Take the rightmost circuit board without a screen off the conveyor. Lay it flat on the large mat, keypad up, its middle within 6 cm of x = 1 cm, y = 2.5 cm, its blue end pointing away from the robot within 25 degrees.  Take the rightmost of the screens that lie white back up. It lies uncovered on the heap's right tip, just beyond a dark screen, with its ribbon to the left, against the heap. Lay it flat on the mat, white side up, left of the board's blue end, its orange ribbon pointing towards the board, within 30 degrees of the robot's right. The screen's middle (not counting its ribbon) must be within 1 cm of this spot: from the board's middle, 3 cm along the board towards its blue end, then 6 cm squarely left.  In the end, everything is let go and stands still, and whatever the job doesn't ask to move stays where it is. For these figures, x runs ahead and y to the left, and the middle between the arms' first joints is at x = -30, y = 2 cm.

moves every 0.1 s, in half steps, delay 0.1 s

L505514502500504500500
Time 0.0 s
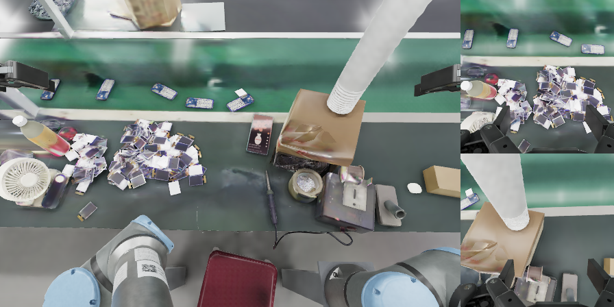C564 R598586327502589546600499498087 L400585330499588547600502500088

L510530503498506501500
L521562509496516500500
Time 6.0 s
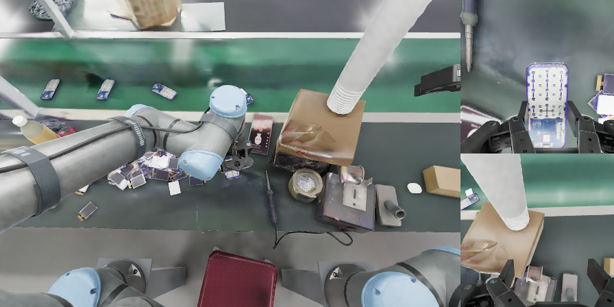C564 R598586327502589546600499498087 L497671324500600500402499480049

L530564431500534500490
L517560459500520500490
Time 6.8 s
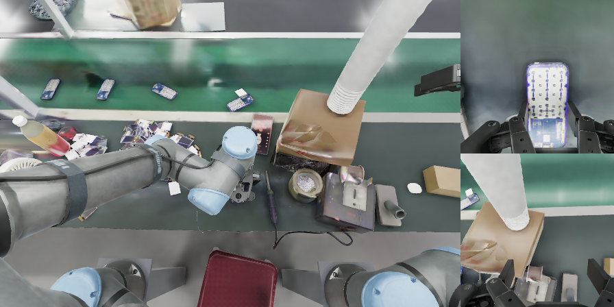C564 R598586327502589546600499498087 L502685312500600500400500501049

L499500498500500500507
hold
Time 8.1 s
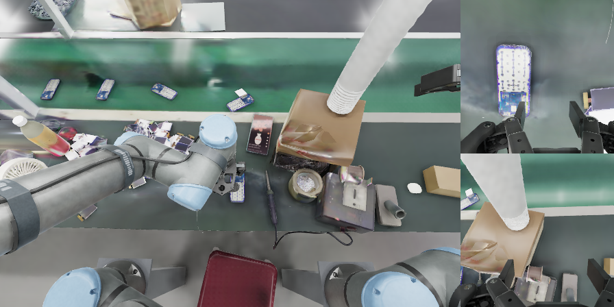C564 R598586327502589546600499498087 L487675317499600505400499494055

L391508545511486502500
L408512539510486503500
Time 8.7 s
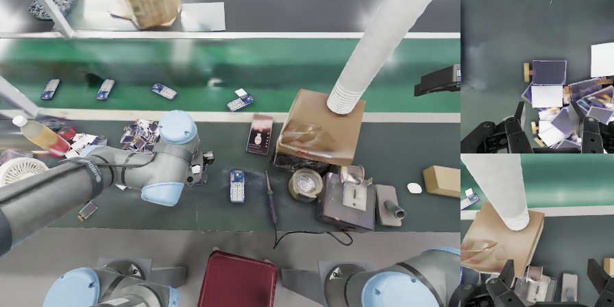C564 R598586327502589546600499498087 L465678326496599511401498484055

hold
hold
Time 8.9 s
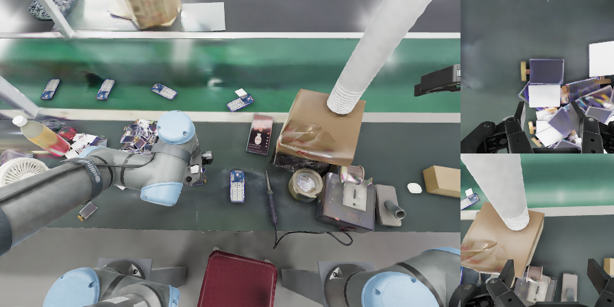C564 R598586327502589546600499498087 L465678326496599512401498484055

hold
L502510499
L502520499500498500500
L502530499
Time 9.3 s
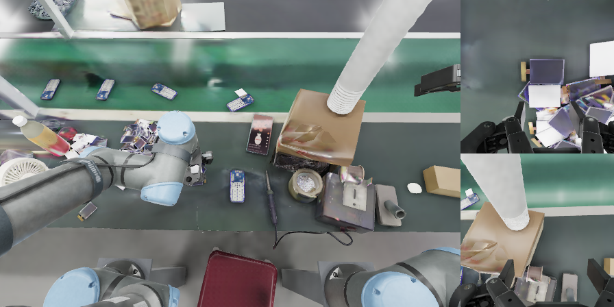C564 R598586327502589546600499498087 L465679326496599512401498484055

L502534499
L502528499
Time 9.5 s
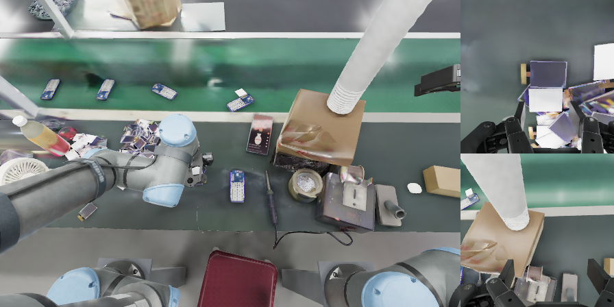C564 R598586327502589546600499498087 L465682326496599512401498483055

L502520499
L500510500
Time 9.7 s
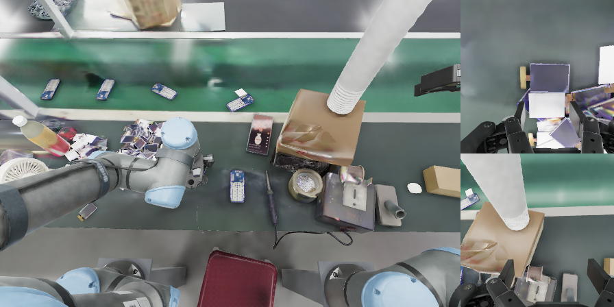C564 R598586327502589546600499498087 L465684326496599512401498483055

L500508500
L500504500
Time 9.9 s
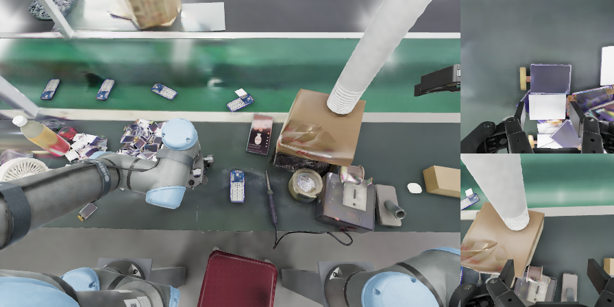C564 R598586327502589546600499498087 L465685326496599512401498483055

hold
hold
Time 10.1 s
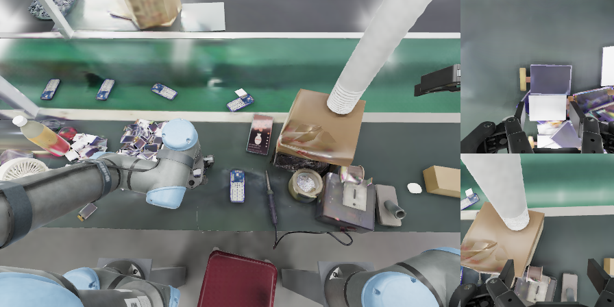C564 R598586327502589546600499498087 L465685326496599512401498483055

hold
L499500498500498500483
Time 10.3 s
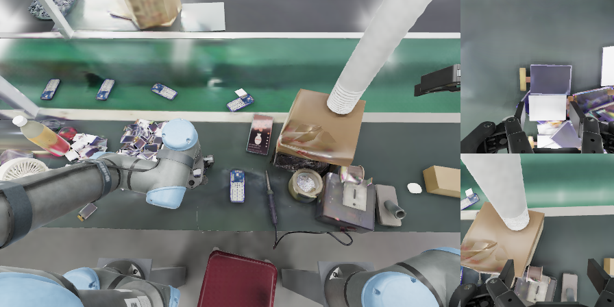C564 R598586327502589546600499498087 L465685326496599512401498483055

L500500500500498500483
L500500500500500500484
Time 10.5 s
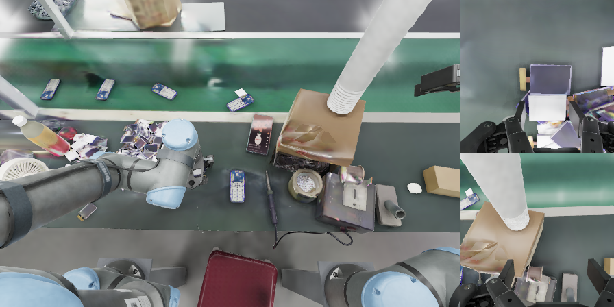C564 R598586327502589546600499498087 L465685326496599511402498482050

L500500500500500500494
L500500500500500500494
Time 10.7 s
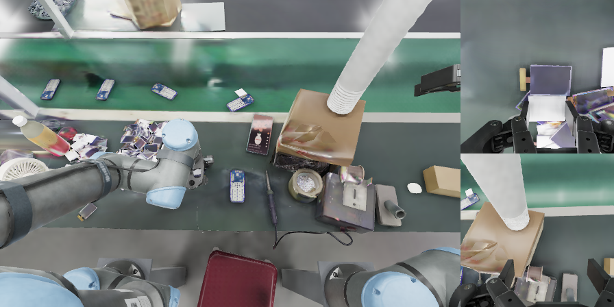C564 R598586327502589546600499498087 L465685326496599511402498483045

L500500500500500500494
hold
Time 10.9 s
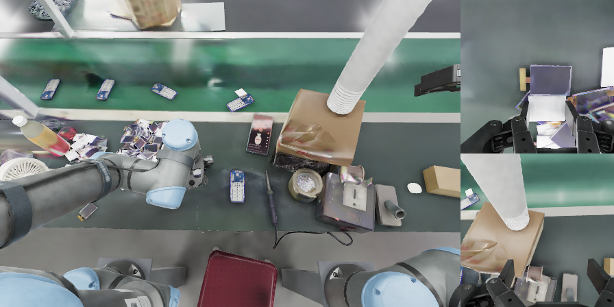C564 R598586327502589546600499498087 L465685326496599511402498482045

hold
hold
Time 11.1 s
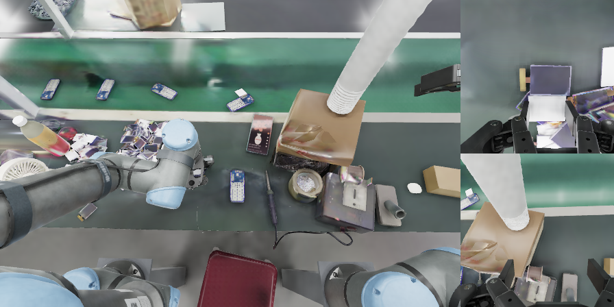C564 R598586327502589546600499498087 L465685326496599511402498483045

hold
L500496500
L500494500
L500488500
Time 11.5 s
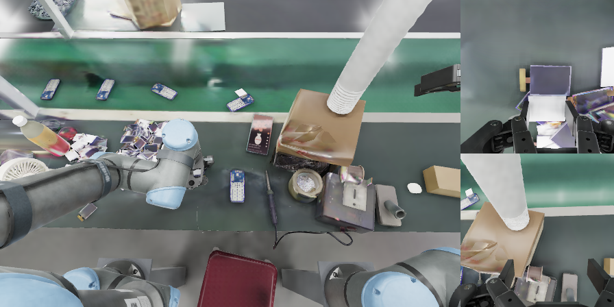C564 R598586327502589546600499498087 L465685326496599511402498483045

L501482502
L501480502
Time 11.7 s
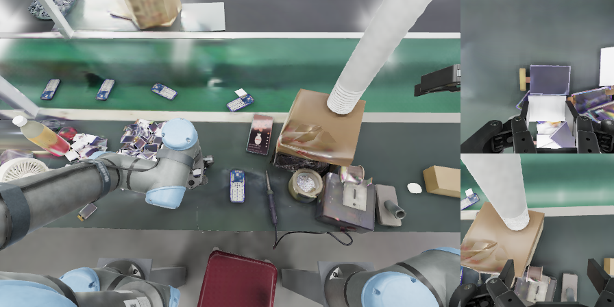C564 R598586327502589546600499498087 L465684326496599511402498483045

L501480502
L500488500
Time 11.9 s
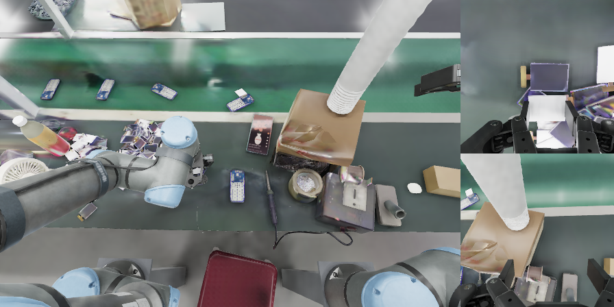C564 R598586327502589546600499498087 L465683326496599511402498483045

L501494502
hold
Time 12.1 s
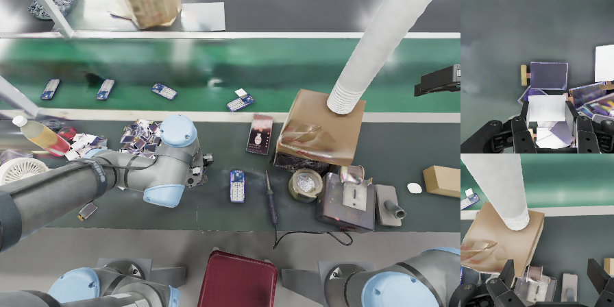C564 R598586327502589546600499498087 L465682326496599511402498483045

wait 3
L502494499500490500490
L504488499500480500490
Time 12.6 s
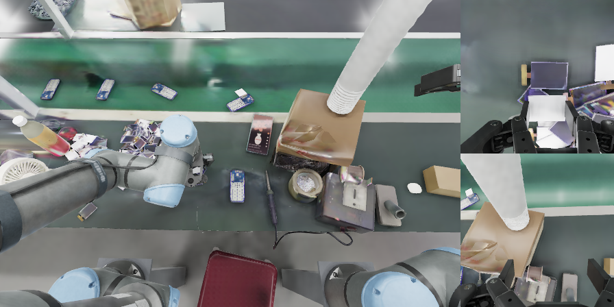C564 R598586327502589546600499498087 L465681326496599511402498482045

L511484496499456498490
L516484496499440498490
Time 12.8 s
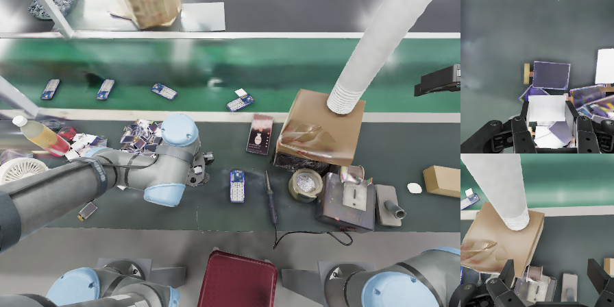C564 R598586327502589546600499498087 L466680326495599511403498475045

L521486492497412497490
L524488491497398497490
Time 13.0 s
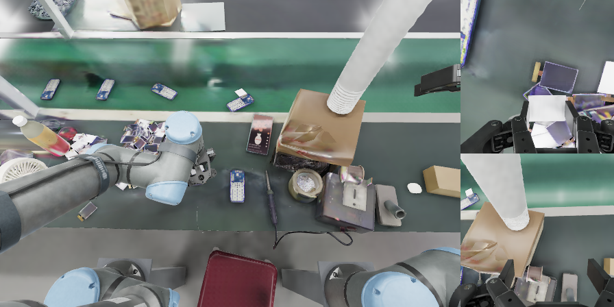C564 R598586327502589546600499498087 L467679325494599509411499455045

L528492489496384495490
L531492491497384497490
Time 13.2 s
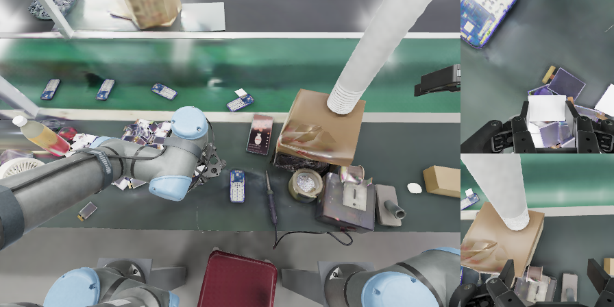C564 R598586327502589546600499498087 L470678325492600506431499428045

L529494491498382494490
L531496491499382496490
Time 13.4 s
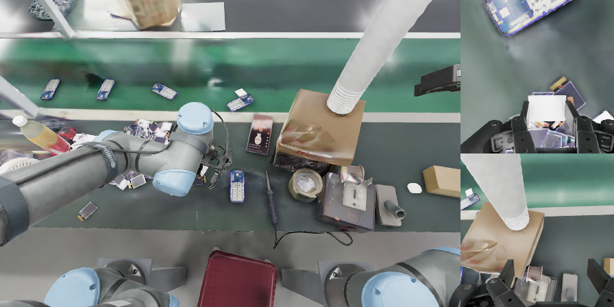C564 R598586327502589546600499498087 L472677324492600502462499408045

L530498489500380496490
L533498490500380496490
